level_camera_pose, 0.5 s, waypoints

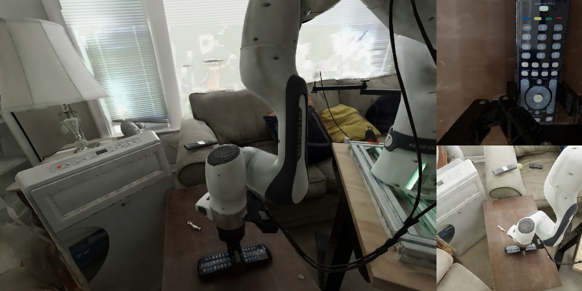R 3 510 314, 2 100 -1, 19 -1 -98, 49. Camera 529, -4 42 90, 100 8 0
R501627329502600499519499402049

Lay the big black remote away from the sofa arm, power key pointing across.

R498628329500600500521500402009
